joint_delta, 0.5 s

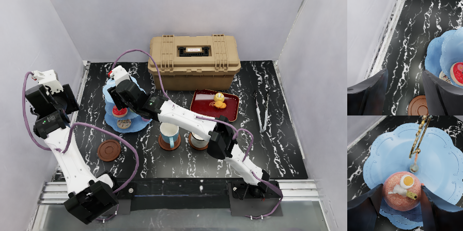R joints 65 136 135 -23 22 9, 344 252 234, 72 59 -37, 64 -77 2, 52. L joints 34 60 67 -38 14 8, 277 443 286, 84 27 -48, 31 -95 1, 49. Camera -184 20 947, 51 2 -86, -1 -100 -3

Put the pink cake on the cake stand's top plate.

R500496498500500500499 L500500500500500500501
